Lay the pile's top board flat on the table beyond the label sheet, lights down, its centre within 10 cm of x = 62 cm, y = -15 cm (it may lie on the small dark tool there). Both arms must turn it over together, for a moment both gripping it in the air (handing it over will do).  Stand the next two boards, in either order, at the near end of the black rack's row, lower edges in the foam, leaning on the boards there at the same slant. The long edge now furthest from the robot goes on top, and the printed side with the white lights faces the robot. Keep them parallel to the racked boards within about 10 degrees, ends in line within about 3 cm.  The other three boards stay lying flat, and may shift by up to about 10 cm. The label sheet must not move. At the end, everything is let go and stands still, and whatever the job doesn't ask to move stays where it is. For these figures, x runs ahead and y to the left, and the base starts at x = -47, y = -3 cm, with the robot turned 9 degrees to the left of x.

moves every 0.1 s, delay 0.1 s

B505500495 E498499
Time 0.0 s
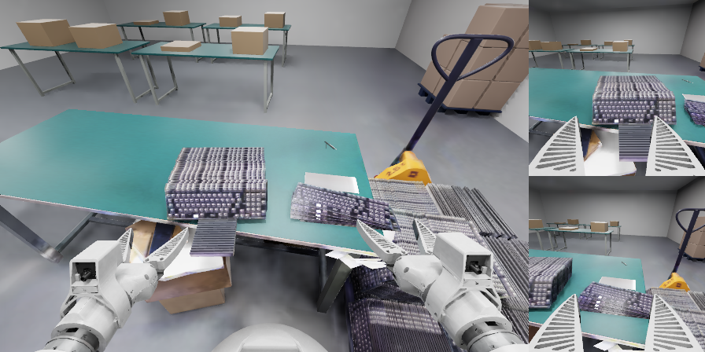C541 R571603327502534594600495500119e548558164 L435609326498537593600501502119e437554163 E500542

B510501494
B514502492
B518502492
B520503491
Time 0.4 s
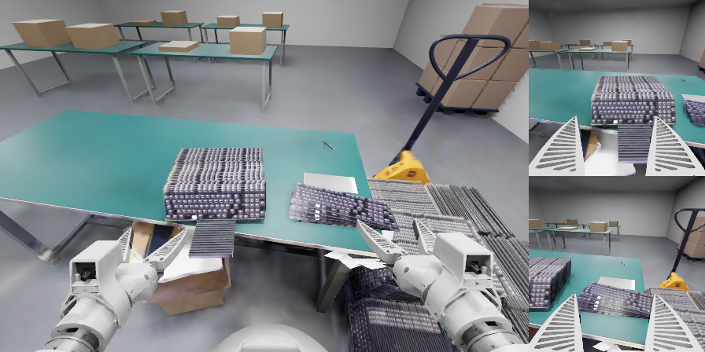C541 R571603327502534594600495500119e548558165 L435609327498537593600501502119e437554164 E500542

B521504491
B522504491
B522504491
B522504491
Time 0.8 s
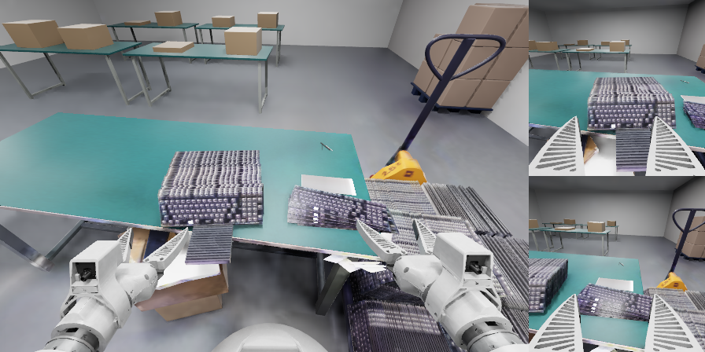C541 R572602326501534594600495500119e550558164 L435608325497537593600501502119e439554162 E500542

B522504491
B522504491
B521504492
B521504491
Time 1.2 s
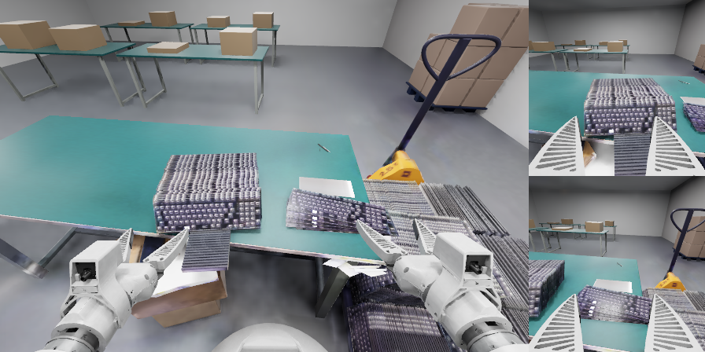C541 R576605328500534594600495501119e556560165 L440611325496537593600501503119e445557162 E500542

B521504491
B521504491
B522504491
B522504492
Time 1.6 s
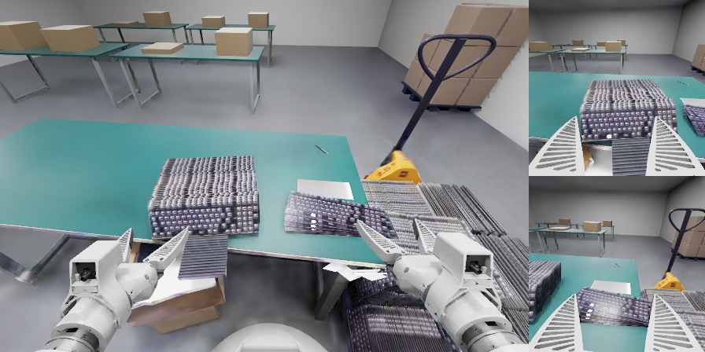C542 R574604328502534594600495500119e551559166 L437610328498537593600501502119e440555165 E500542

B522504492
B522504491
B521504491
B521504491
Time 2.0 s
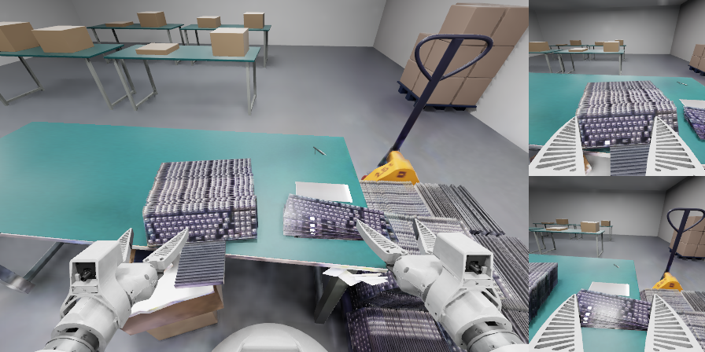C541 R575602329502534594600495500119e553557166 L439608328498537593600501502119e442554165 E500542

B521504491
B521504491
B522504491
B522504491
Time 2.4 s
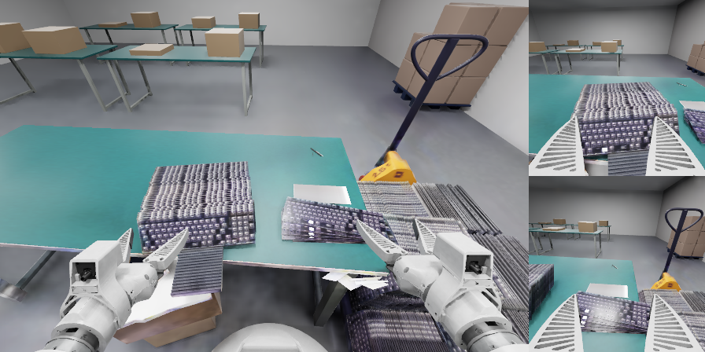C542 R575602325501534594600495501119e553557162 L439608324497537593600501503119e442553161 E500542

B522504491
B522504491
B521504491
B521504491
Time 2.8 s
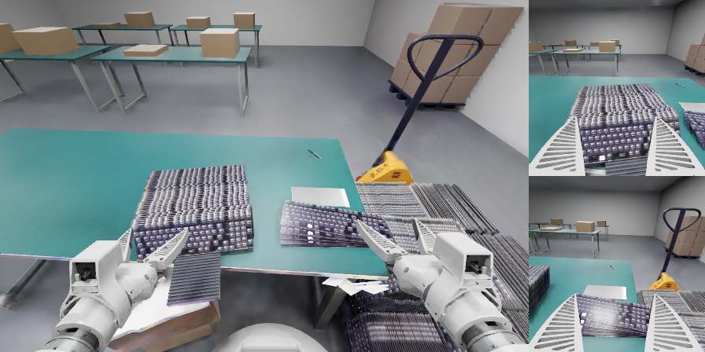C541 R573603327501534594600495500119e551558164 L437609326497537593600501502119e440554163 E500542

B521504491
B521504492
B521505492
B521505491
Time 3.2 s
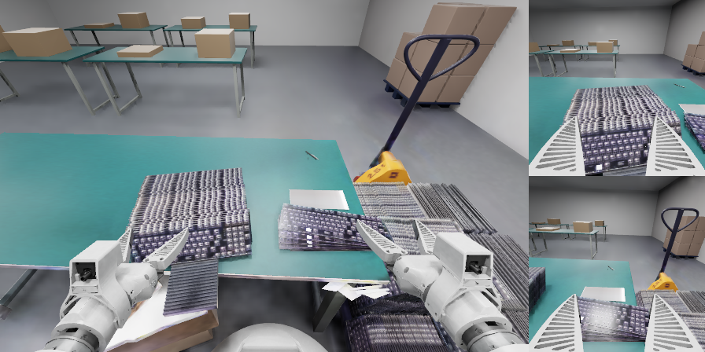C542 R570606330500534594600495501119e550561167 L434612327496537593600501504119e439557164 E500542

B522505491
B522504491
B522504491
B522504491
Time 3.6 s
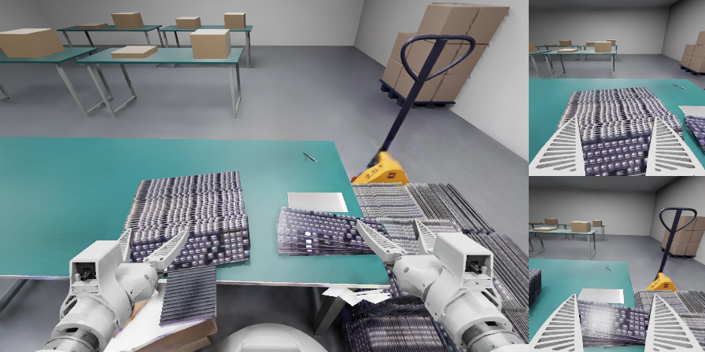C541 R574608323502534594600495500119e551563161 L438614324498537593600501502119e439560161 E500542

B521504491
B521504491
B521504491
B521504492
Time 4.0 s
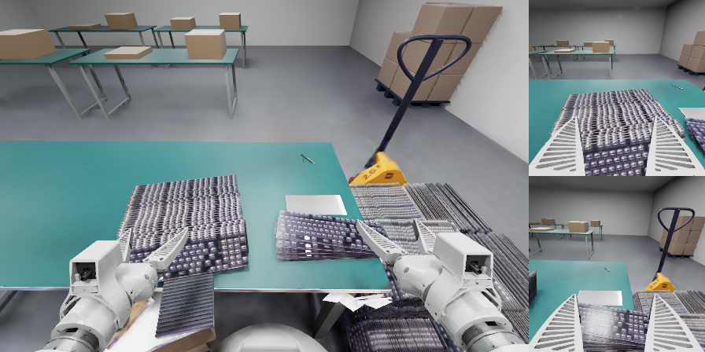C541 R574604327502534594600495500119e551559164 L438610327498537593600501502119e440555164 E500542

B521504491
B522504491
B517503494
B512502497
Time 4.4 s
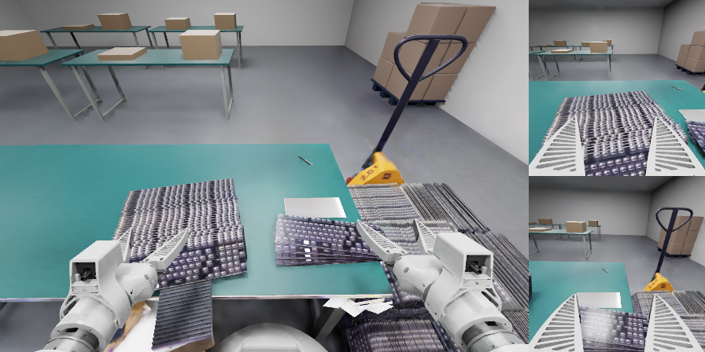C541 R575601328501534594600495501119e554557165 L439608326497537593600501503119e443553163 E500542

B507501498
hold
hold
hold
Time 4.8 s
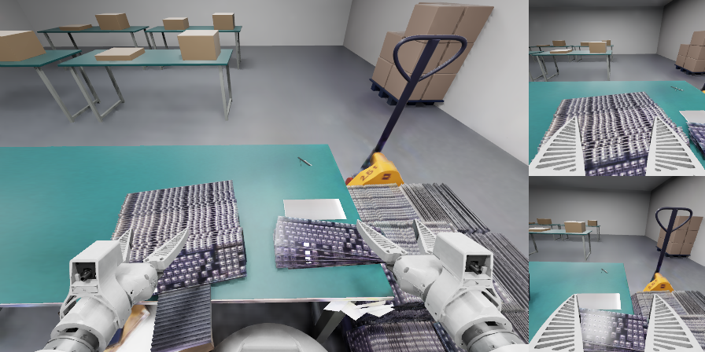C541 R572601327501534594600495500119e550557164 L435607326497537593600501502119e438553163 E500542

hold
R499499501e501501500
R497496505502501503500e502505502
R494492511504501507500e504510504
R491487517507502510500e506516507
R490483521508503513500e508520509
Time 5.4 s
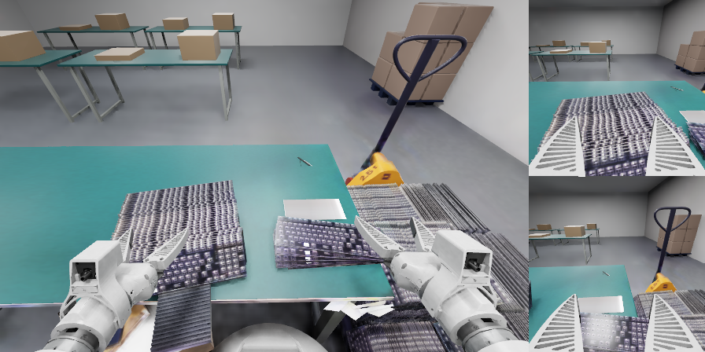C541 R571600328501532595600500499119e550558165 L435607326497537593600501502119e438553163 E500542

R488482524509503516500e510523511
R488481526509503518500e512527514
R489482528509504520500e514529517
R489484529508504521500e515531520
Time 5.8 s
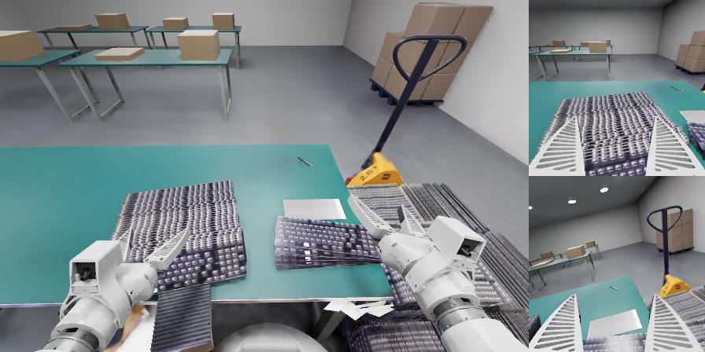C541 R567594336500522598597522495119e554566169 L435607326497537593600501502119e438553163 E500542

R489488530507504523500e516532524
R489494531505503524500e517533527
R488500532503503524500e518533530
R486507532500502524500e518532533
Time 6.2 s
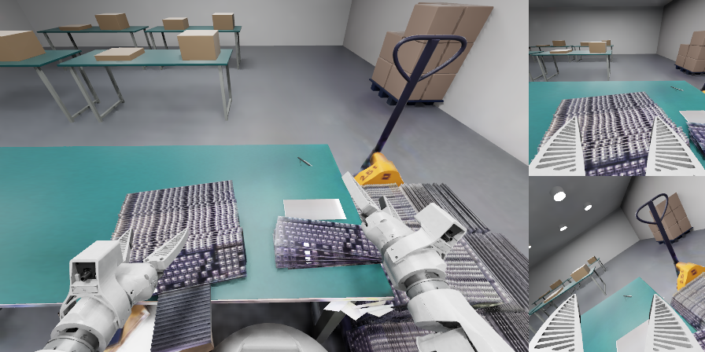C541 R563593349501514599582557492119e561579179 L435607326497537593600501502119e438553163 E500542

R485513532497501524500e519530536
R482520531495501523500e519528538
R479525530493500521500e519525539
R478530528490499520500e520523540
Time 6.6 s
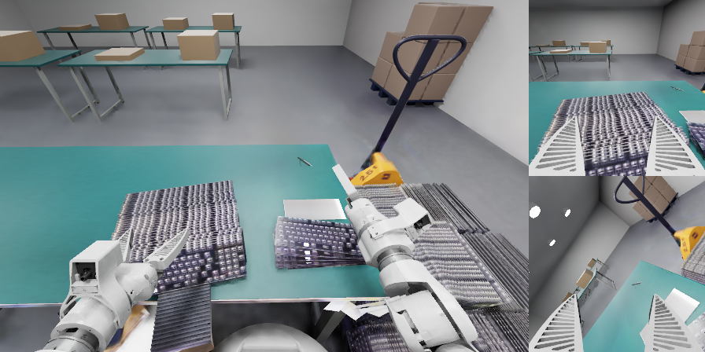C541 R556602360497520598557581485119e568590192 L435607326497537593600501502119e438553163 E500542

R476533525488499518500e519520541
R475535521487498515500e518516540
R477535517487498513500e518513539
R478535513487498511500e517510537
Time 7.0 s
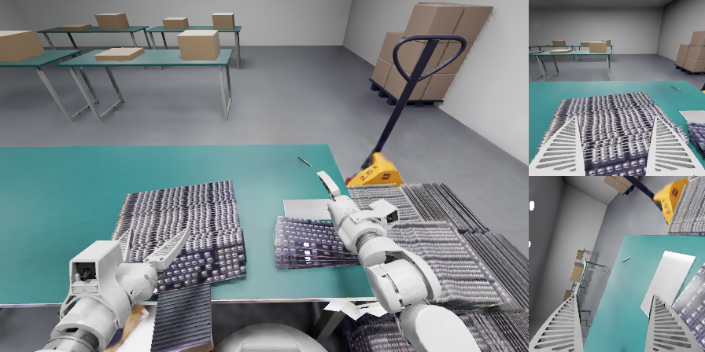C541 R546619367489537592535588469119e575597206 L435607326497537593600501502119e438553163 E500542

R480534510486498510500e515508535
R483530507487498508500e514506533
R486525505488498506500e512504529
R489522502490498505500e510502525
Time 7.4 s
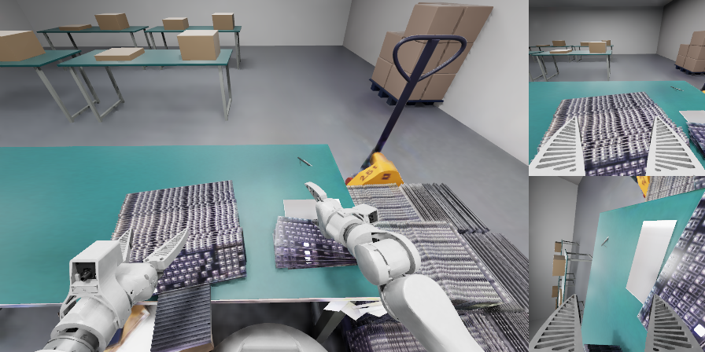C541 R538634369480553582523584451119e581600218 L435607326497537593600501502119e438553163 E500542

R491516502492498503500e508501520
R494512500494499502500e506501515
R497505502497499501500e504500510
R498501502e502500505
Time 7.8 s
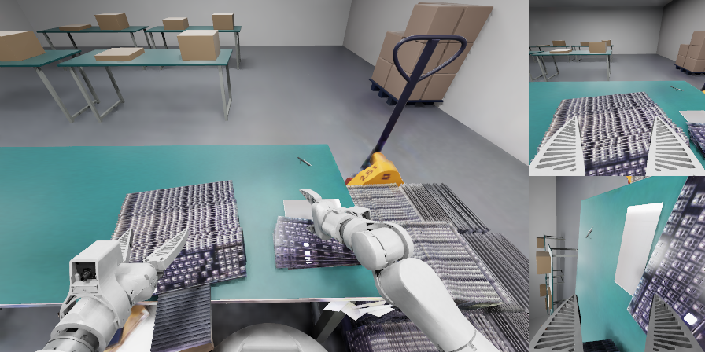C541 R535641368476561576520580443119e584600225 L435607326497537593600501502119e438553163 E500542

R498499501
R498499501
R498499501
R498499501
R498499501
hold
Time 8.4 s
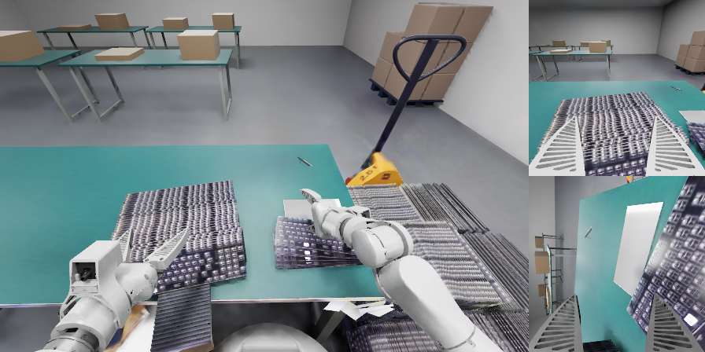C541 R535641369476561575520579443119e584600226 L435607326497537593600501502119e438553163 E500542

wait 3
R500502499
R500505499
R500506500
R500505499
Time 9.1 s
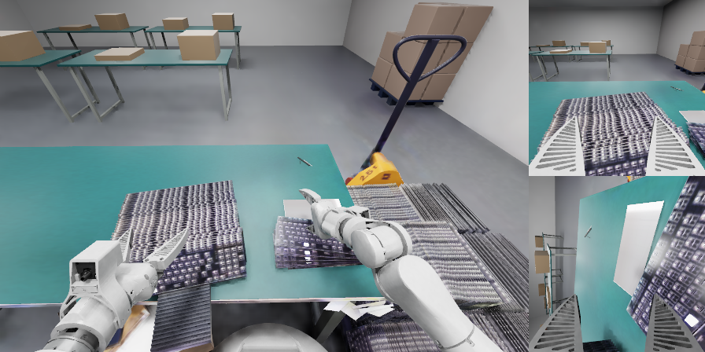C541 R535641369475561575521579443119e584600226 L435607326497537593600501502119e438553163 E500542

R499505499
R499506499e507498502
R500507499e509497502
R504502502
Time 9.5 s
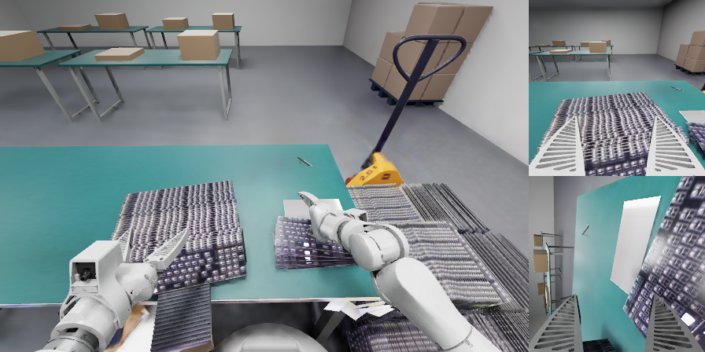C541 R534644368475561575521579442119e585600226 L435607326497537593600501502119e438553163 E500542

R502502502
R501504501
R501504501
R501504500
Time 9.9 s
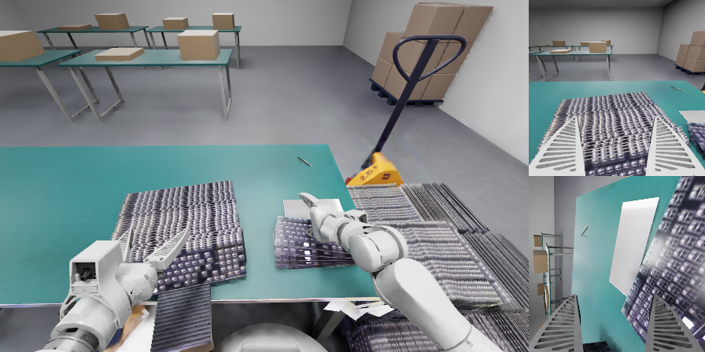C541 R534646369475561575521579442119e586599226 L435607326497537593600501502119e438553163 E500542

R500505500
R500506500e505498502
R499506499e506498502
R500500500
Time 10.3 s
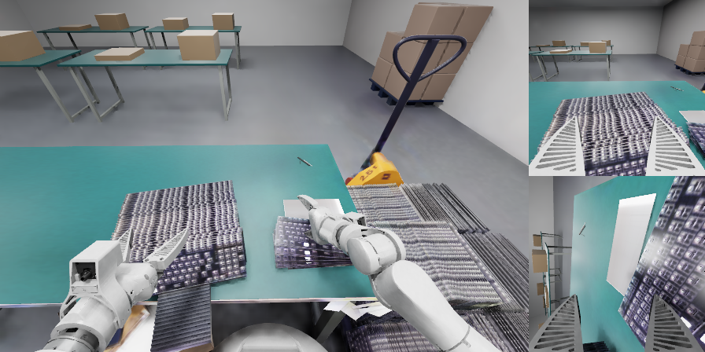C541 R534648368475561575521579443119e587599226 L435607326497537593600501502119e438553163 E500542

R500500500
R500499500
R501498500
hold
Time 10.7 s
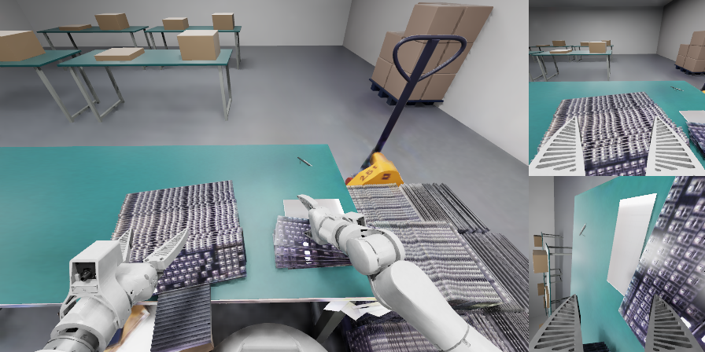C541 R534648369475561575521579443119e588599227 L435607326497537593600501502119e438553163 E500542

R502499501
R502499501
R502499501
R502495501
R502491501
R504493516
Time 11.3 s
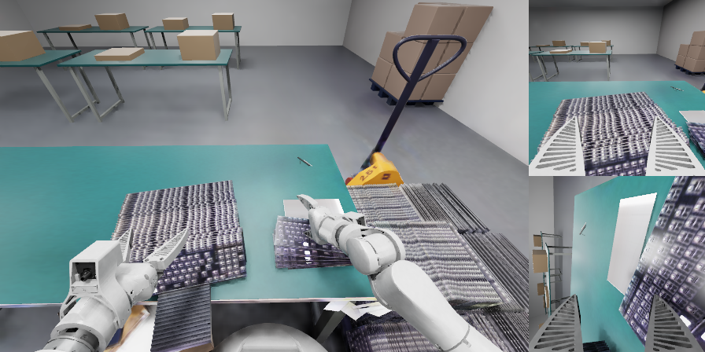C541 R533647368475561575521579442119e588599228 L435607326497537593600501502119e438553163 E500542

R508496532
R506496530
R506495531e502500527
R506498534e502499531
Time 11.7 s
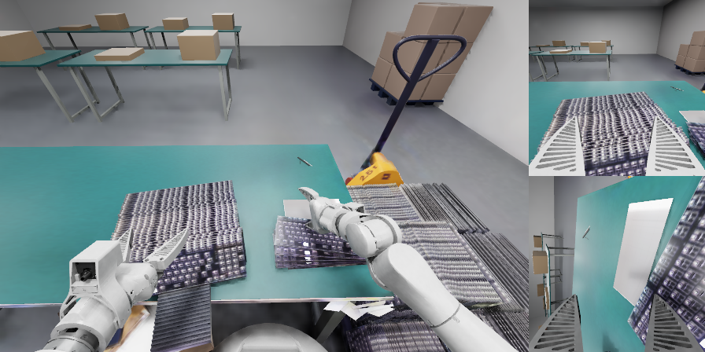C541 R536646377475561575521579442119e587600235 L435607326497537593600501502119e438553163 E500542

R507497536
R503504522
R498514508
R496513498
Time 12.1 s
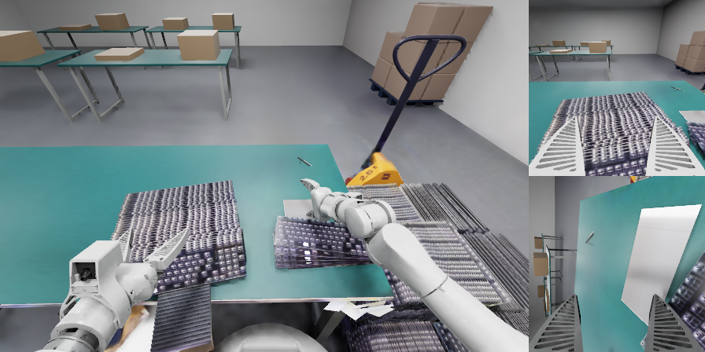C541 R538647388476561575521579443119e587600243 L435607326497537593600501502119e438553163 E500542

R497505496
R497501487
R498502478
R501503475
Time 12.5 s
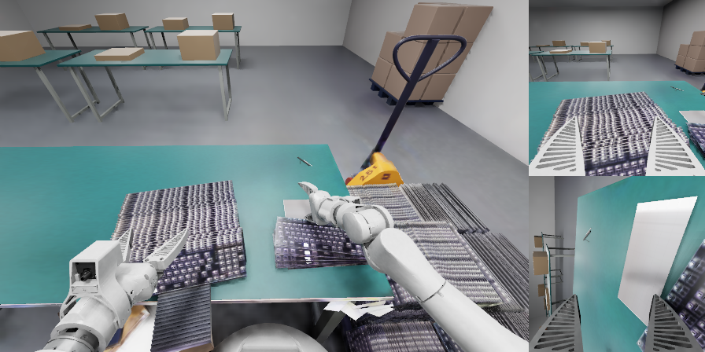C541 R537649385475561575521579443119e587600241 L435607326497537593600501502119e438553163 E500542

R503503475
R503504474
R502504474
R502505474e511493480
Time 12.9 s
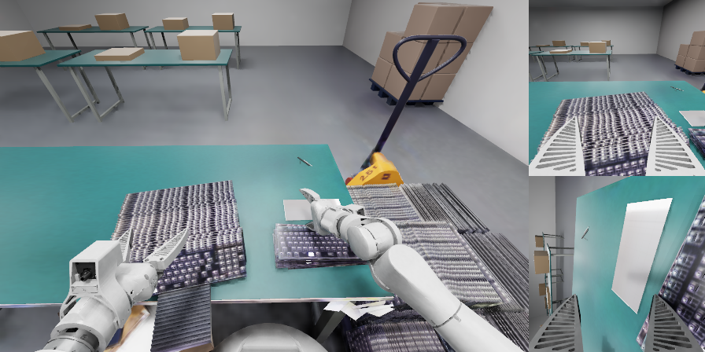C541 R536648376475560576521580443119e590599233 L435607326497537593600501502119e438553163 E500542

R502505474e511493480
R501506473
R500506472
R502499481
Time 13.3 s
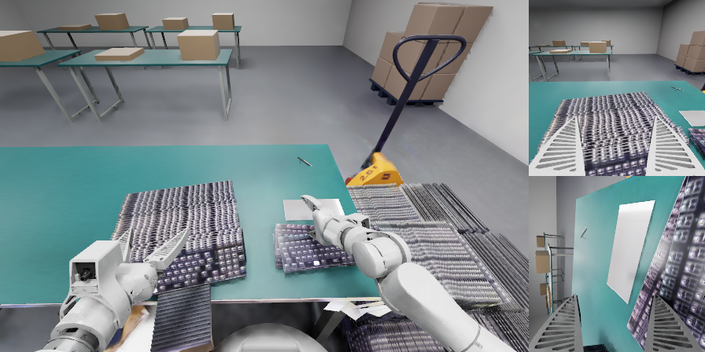C541 R537648367475560576520580444118e593596226 L435607326497537593600501502119e438553163 E500542

R502491490
R503493482502500501460
R503498470505500502460
R503508459505500502460
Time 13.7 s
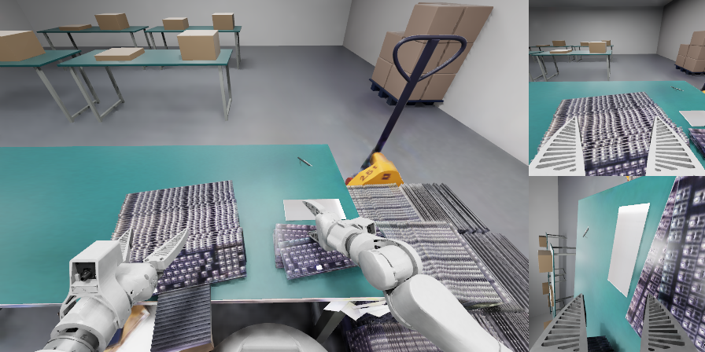C541 R537644361474558577520582446087e595594219 L435607326497537593600501502119e438553163 E500542

R503508458505500502466
R504509457505500502474
R504508458505500501494
R504508458505501501500
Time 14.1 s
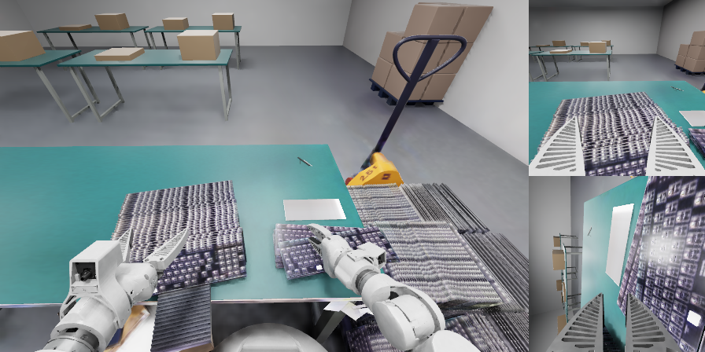C541 R537645349472550582517586453038e598586204 L435607326497537593600501502119e438553163 E500542

R503507458505501502500
R503509457505500502500
R503509457505500501500
R503508457505500501500
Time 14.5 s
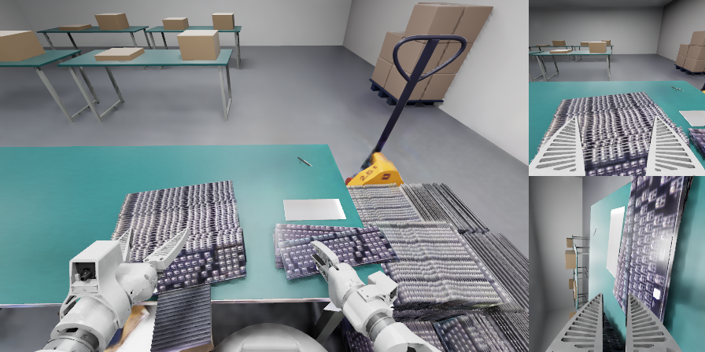C541 R538646332471540587514591462039e599576190 L435607326497537593600501502119e438553163 E500542

R502508458505500502500
R502522471
R501536484
R500531495
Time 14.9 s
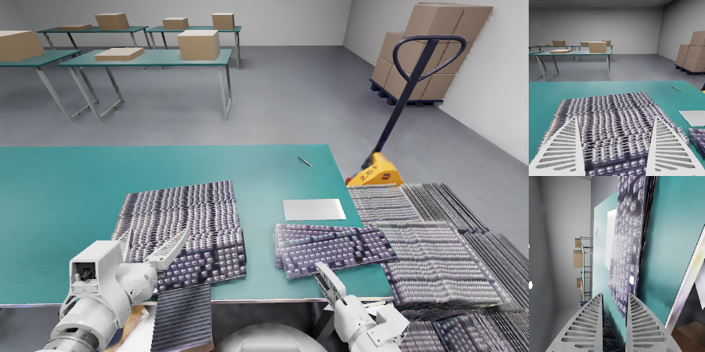C541 R539652319470535589513594467039e597571184 L435607326497537593600501502119e438553163 E500542

R499516504
R498507509
R496503518
R495502522
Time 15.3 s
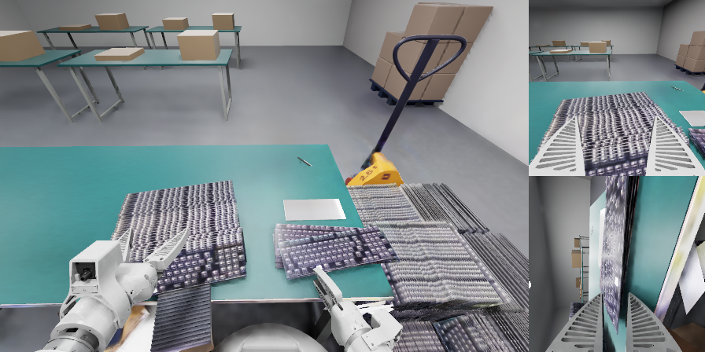C541 R539659320471535589513594468039e595575185 L435607326497537593600501502119e438553163 E500542

R495499522
R496499518
R496500514
R498495506503500503461
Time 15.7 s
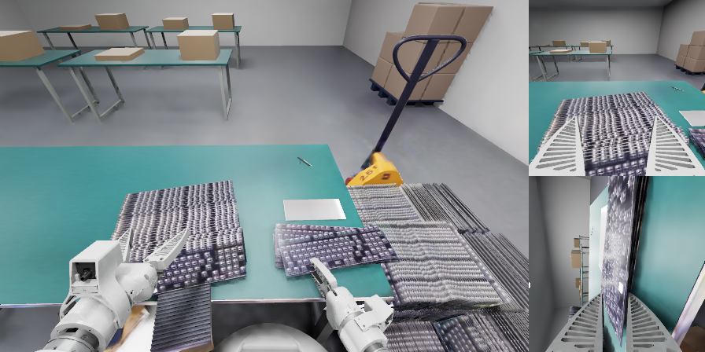C541 R537659328471535589513594467039e593579189 L435607326497537593600501502119e438553163 E500542

R499490500507500505461
R500489497508500505481
R501491495508501505495
R501496496504501503500
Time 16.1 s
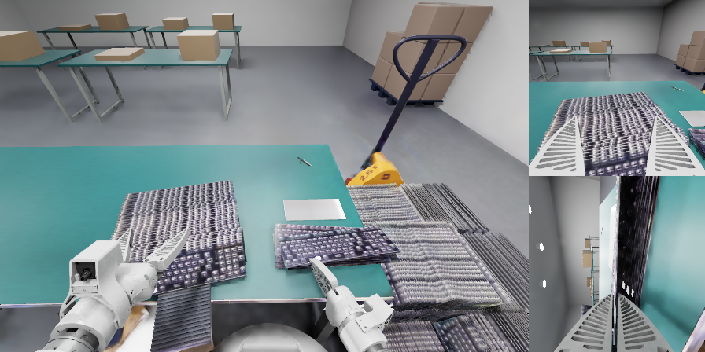C541 R537655329469526591508597476005e592580190 L435607326497537593600501502119e438553163 E500542

R500501497
R499501498
R499501498
R499501498
R499501498
hold
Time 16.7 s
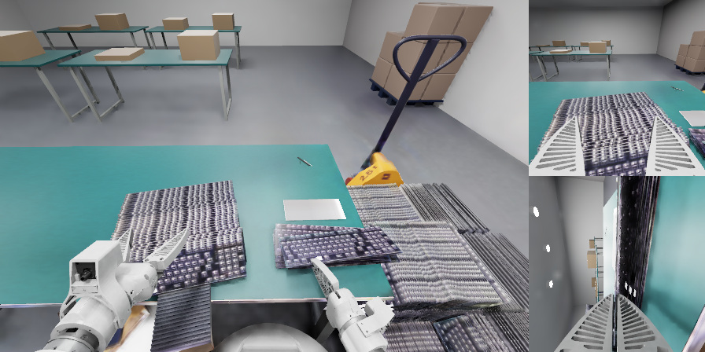C541 R537654329469522593506598479004e591580189 L435607326497537593600501502119e438553163 E500542

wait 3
R499485502501500498497
R499470504502500495497
R502472504503500495497
R502483509504500490497
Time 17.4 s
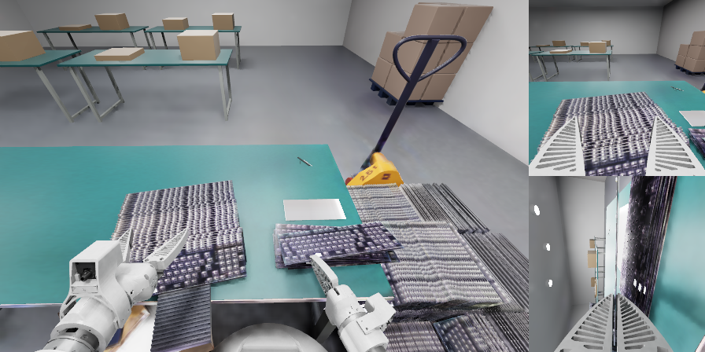C541 R536648329470522593509598480004e592579188 L435607326497537593600501502119e438553163 E500542

R501488514505500483497
R499484518507500481497 Le493499500
R500482521508500481497 Le492499501
R500484521507501481497
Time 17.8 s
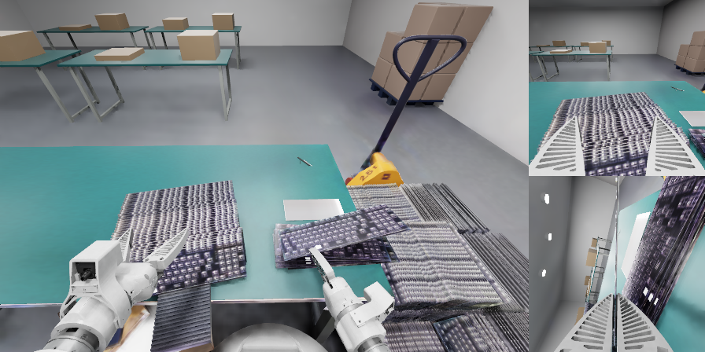C541 R535643333473523594531594486004e591580189 L435607326497537593600501502119e437552163 E500542

R500484521507501481497
R499484520506501481497
R499485520506500481497
R499485520506500481497
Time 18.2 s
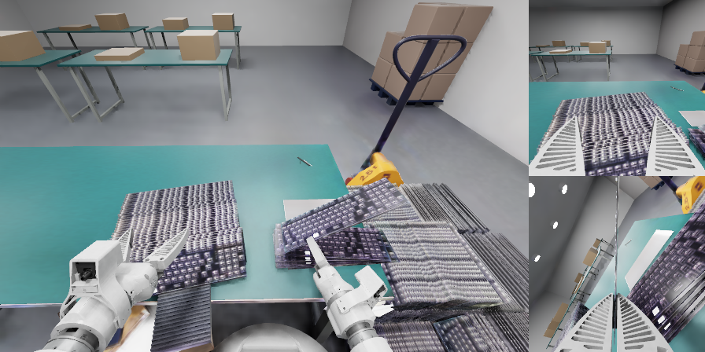C541 R535638339480522595555583492004e589584192 L435607326497537593600501502119e437552163 E500542

R499486519505500480497
R498488518504500481497
R497487517505500481497
R497487517505500481497
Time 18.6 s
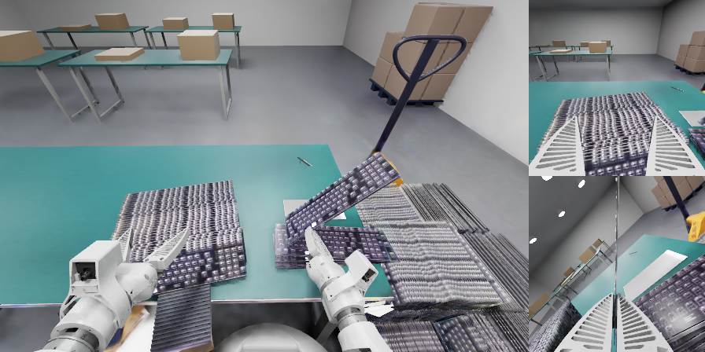C541 R534634345486522596576565497004e587588196 L435607326497537593600501502119e436552163 E500542

R497490517504500480497
R497490517503499480497
R497489516503499480497
R498489516504499480497
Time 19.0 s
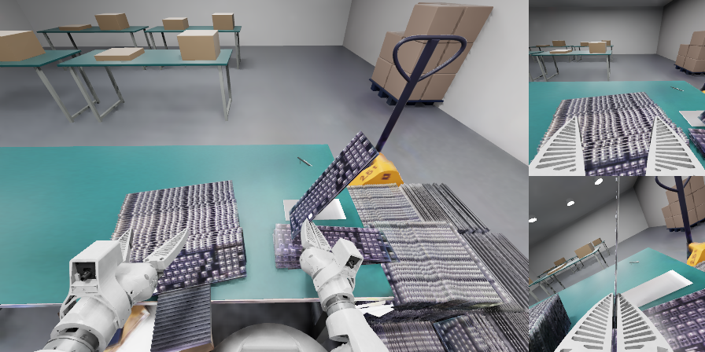C541 R533631351491522597591541499004e585591200 L435607326497537593600501502119e436552163 E500542

R498491515503499480497
R498492515503499480497 Le494499501
R497492515503499480497 Le494499501
R498493514502499480497 L512499507500500493494
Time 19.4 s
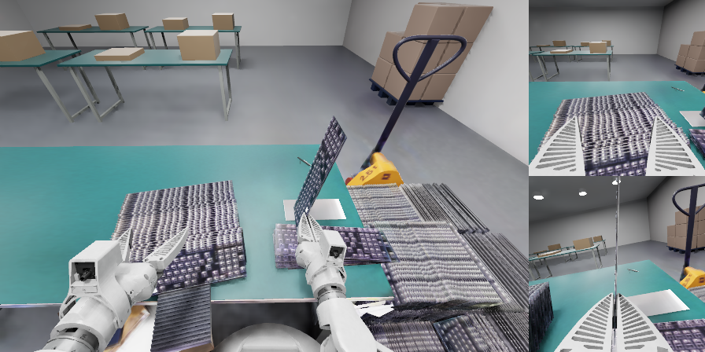C541 R532630355496522598599513501004e585594205 L435607326497537593600501502119e436553164 E500542

R499492514502499480497e492507509 L521499515499499485494
R499493513502498480497e489506507 L527496520499498481489
R500496512502499481497 L528494521500498481492
R501496512502499480497 L526494520500498482489
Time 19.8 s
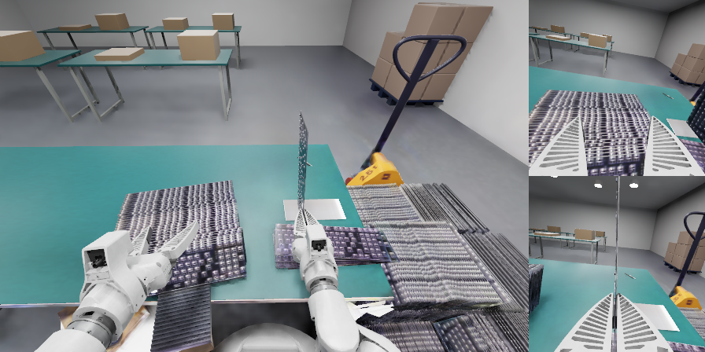C541 R531629359499522598599485504004e583596209 L444608331503539592598481504107e438561167 E500542

R500496512502498480497 L526494520500498482493e507531519
R501496512501498480497 L526494520500498482489e505530520
R501496511501498480497e491505509 L527496520499499482493
R501497510502498479497e491505507 L527498520499499482489
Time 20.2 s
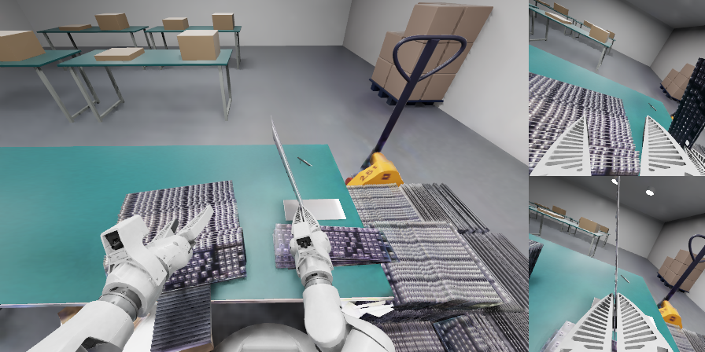C541 R530630361502522598592462507004e582598214 L453607337510538592591459507093e442571173 E500542

R501501508501498480497 L526496520499498482493e509525522
R500502507500498480497 L526497520499498481489e504522521
R502499508501498480497 L527498519499499482493
R502498507501499488497e500502510 L517499512500500490489e499512513
